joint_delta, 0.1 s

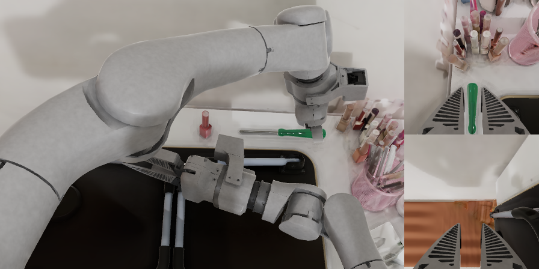R joints -70 -11 -17 -86 88 -58 14, 417 187 116, 27 96 0, 0 0 -100, 44. L joints -12 -12 106 -45 -47 45 -41, 548 -192 33, 10 -28 -96, -99 -2 -10, 38. Camera 38 26 856, 50 3 -86, 6 -100 0

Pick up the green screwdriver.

R500500500500500500500499 L508487507526509486491499
